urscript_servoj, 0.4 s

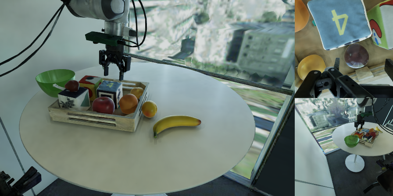R joints 2 41 8 -83 -4 116 6, 678 101 87, -14 1 -99, -9 100 3, 75. Camera 166 -416 398, 72 48 -50, 57 -82 3
servoj([0.0285, 0.7165, 0.1392, -1.4473, -0.0643, 2.0175, 0.1113])
rq_move(36)

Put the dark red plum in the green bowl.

servoj([0.0378, 0.7578, 0.1367, -1.3922, -0.0982, 1.9975, 0.1128])
rq_move(37)
